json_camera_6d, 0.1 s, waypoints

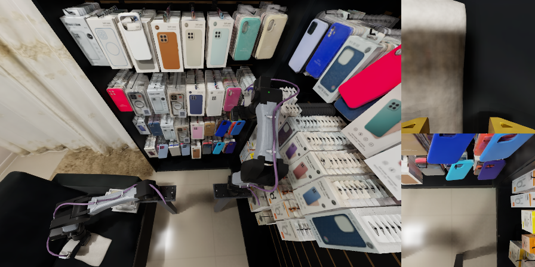R 220 -83 672, -3 15 99, 100 -3 3, 93. L -731 674 812, -24 87 42, -97 -24 -5, 26. Camera 1092, 2 -60 -80
{"right": {"position": [0.220, -0.083, 0.672], "rotation": [-0.032, -0.989, 0.147, 0.999, -0.027, 0.033], "gripper": 0.093}, "left": {"position": [-0.731, 0.674, 0.812], "rotation": [-0.058, 0.423, -0.904, -0.969, -0.241, -0.050], "gripper": 0.026}}

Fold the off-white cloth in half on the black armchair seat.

{"right": {"position": [0.220, -0.083, 0.671], "rotation": [-0.032, -0.989, 0.146, 0.999, -0.027, 0.034], "gripper": 0.093}, "left": {"position": [-0.725, 0.676, 0.820], "rotation": [-0.075, 0.432, -0.899, -0.972, -0.235, -0.032], "gripper": 0.026}}
